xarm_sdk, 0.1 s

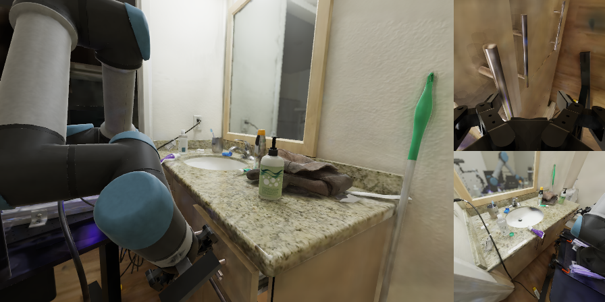R 564 66 -100, -28 57 -77, -33 -82 -48, 80. Camera 846 -189 217, -61 78 -15, 79 62 4
arm.set_servo_cartesian([563.7, 66.2, -100.1, -148.3, 24.4, -7.5])
arm.set_gripper_position(797)

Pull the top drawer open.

arm.set_servo_cartesian([556.9, 48.9, -99.8, -149.7, 26.1, -7.5])
arm.set_gripper_position(790)
